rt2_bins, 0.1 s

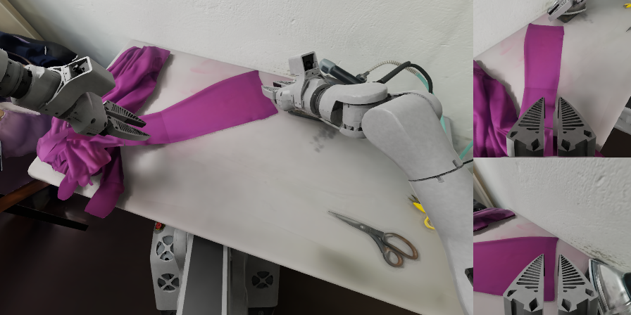R 531 -198 58, 72 32 -62, 41 -91 0, 35. L 358 168 86, 18 -38 -91, -90 -43 0, 35. Base. Camera 75 -72 552, 39 -2 -92, -2 -100 2

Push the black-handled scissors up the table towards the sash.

0 123 125 131 128 129 131 177 125 129 132 128 128 128 179 128 128 128
